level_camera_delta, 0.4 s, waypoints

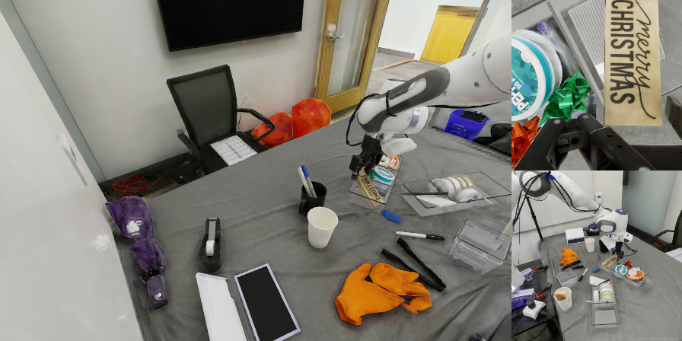R 370 586 708, -12 99 -6, -86 -14 -50, 69. Camera 660, -2 61 79, 100 3 0

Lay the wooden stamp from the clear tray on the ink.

R498501502500500500501
